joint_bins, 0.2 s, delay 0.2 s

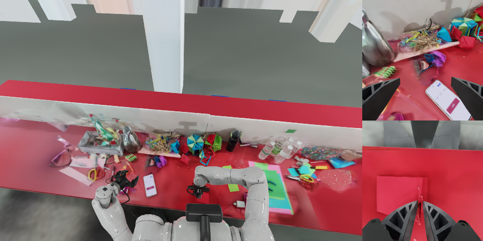R joints -11 -66 -26 -95 -9 -12 63, 302 -34 59, -17 1 -98, 8 100 0, 9. L joints 104 -72 -141 -113 15 36 -82, 360 421 225, 76 -29 -58, -38 -92 -3, 90. Camera -61 77 1279, 66 2 -75, 4 -100 1

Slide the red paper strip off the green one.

124 124 127 135 125 127 124 9 128 128 128 128 128 128 128 255
